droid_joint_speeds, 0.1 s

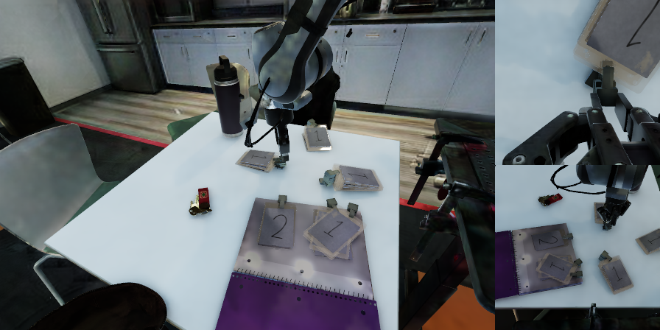R joints 16 49 -18 -108 21 146 138, 578 -29 41, -11 -1 -99, 42 -91 -4, 20. Camera 403 541 467, 37 -70 -61, -91 -42 -7

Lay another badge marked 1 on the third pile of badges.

[-0.04, -0.01, 0.03, -0.01, -0.03, 0.01, 0.01, 1.00]
